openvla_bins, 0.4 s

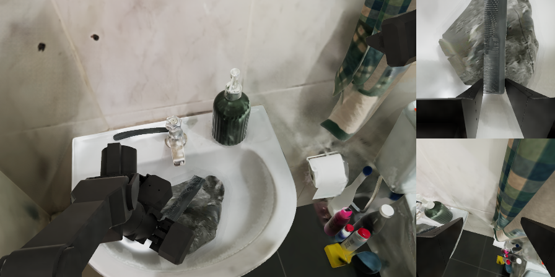R 289 -165 484, -34 -17 93, 89 -38 25, 86. L -102 187 626, 20 43 88, 87 34 -37, 28. Camera 579, 0 -55 -84

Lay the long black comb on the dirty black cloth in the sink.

128 128 128 128 128 128 255 128 129 128 129 128 128 125
